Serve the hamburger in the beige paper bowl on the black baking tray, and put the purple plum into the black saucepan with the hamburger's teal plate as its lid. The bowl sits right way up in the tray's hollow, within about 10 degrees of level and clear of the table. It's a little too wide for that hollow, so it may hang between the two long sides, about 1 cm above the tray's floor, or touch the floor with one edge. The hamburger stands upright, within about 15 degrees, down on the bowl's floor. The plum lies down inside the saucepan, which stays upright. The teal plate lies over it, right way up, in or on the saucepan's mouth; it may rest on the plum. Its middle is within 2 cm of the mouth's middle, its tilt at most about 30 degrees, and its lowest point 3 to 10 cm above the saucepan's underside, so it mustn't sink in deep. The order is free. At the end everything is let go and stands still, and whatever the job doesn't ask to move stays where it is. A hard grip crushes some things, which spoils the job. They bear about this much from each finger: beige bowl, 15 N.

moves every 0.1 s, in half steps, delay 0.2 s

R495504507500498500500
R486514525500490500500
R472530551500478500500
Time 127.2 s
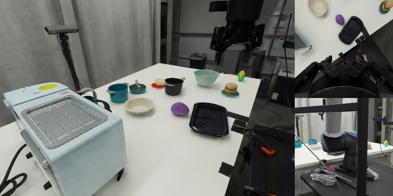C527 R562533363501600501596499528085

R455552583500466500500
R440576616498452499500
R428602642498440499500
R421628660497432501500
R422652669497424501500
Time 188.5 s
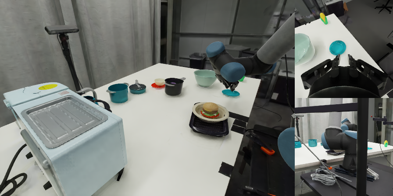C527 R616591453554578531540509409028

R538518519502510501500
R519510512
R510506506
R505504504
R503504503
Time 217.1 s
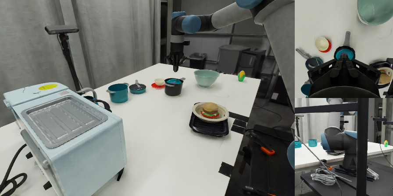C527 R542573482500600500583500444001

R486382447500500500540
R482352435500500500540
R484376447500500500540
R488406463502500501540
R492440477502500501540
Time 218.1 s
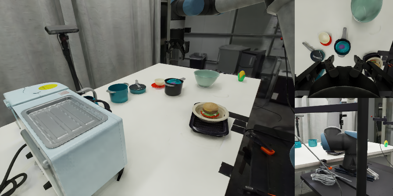C527 R540555473501600499583499444075

R499494502
hold
hold
hold
R500504500
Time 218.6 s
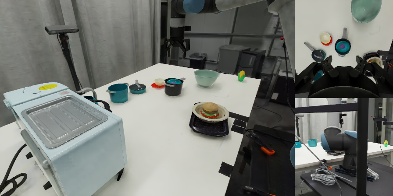C527 R539553473500600500583500444085

R500504500
R500504500
R500504500
R501504498
R501504498
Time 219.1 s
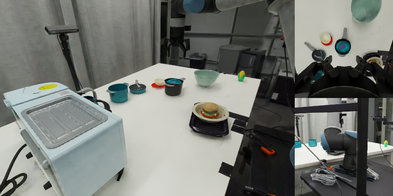C527 R539553473500600500583500444085

R501504498
hold
hold
hold
hold
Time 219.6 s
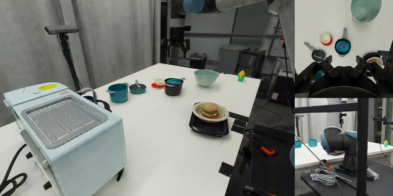C527 R539553473500600500583500444085

hold
hold
hold
hold
hold
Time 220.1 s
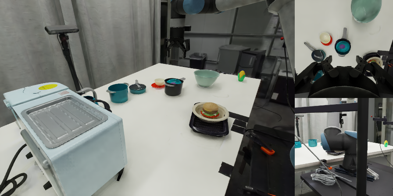C527 R539553473500600500583500444085

done
